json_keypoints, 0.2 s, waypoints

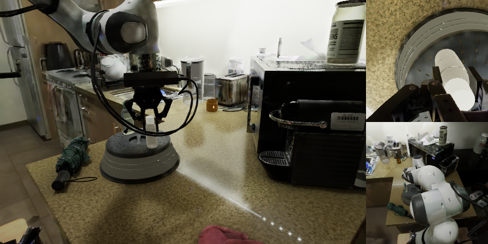R 480 76 144, 1 -1 -100, -86 52 -1, 32. Camera 101 -495 409, 62 70 -34, 74 -67 -2
{"arm": {"points": [479.0, 77.2, 264.2, 502.1, 62.3, 144.4, 457.2, 89.3, 143.9]}}

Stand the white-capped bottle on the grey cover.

{"arm": {"points": [479.7, 74.3, 269.2, 516.1, 51.3, 149.1, 443.1, 97.1, 149.2]}}
